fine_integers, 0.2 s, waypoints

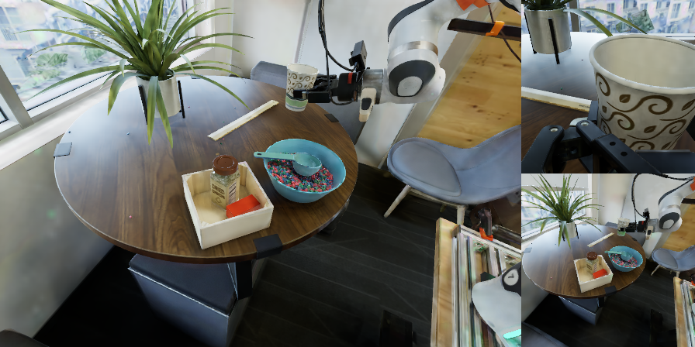R 671 -156 101, 94 21 -26, 21 -98 0, 76. Camera 424 514 401, 32 -66 -67, -85 -52 10
67096,-15551,10085,-23799,-2534,-18237,7645

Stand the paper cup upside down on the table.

66935,-15549,10063,-23835,-3181,-18542,7680
